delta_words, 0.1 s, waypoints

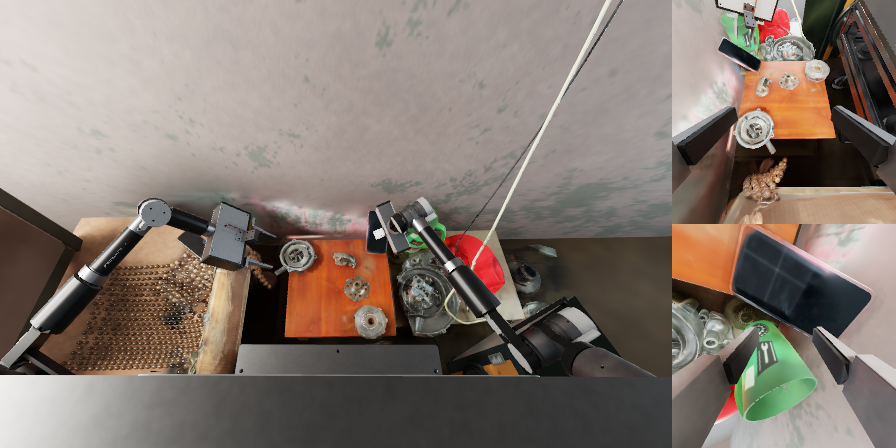R 174 861 500, 9 89 45, -38 -39 84, 46. L -188 712 350, 71 71 1, 1 0 -100, 82. Base. Camera 978, -1 85 52, 100 1 0

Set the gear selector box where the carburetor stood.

R left 23 down 10 near 11 tipnear 3 cw 6 tipleft 7 open 1 L right 0 tipaway 0 B500500501
